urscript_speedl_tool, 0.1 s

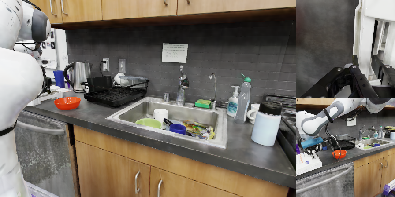R -640 258 994, 18 97 15, -94 13 33, 29. Camera 320, 1 27 96, 100 -3 0

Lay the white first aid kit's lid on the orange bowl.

speedl(in_tool([-0.002, 0.003, -0.003, 0.00, 0.00, 0.00]), a=5)
rq_move(170)
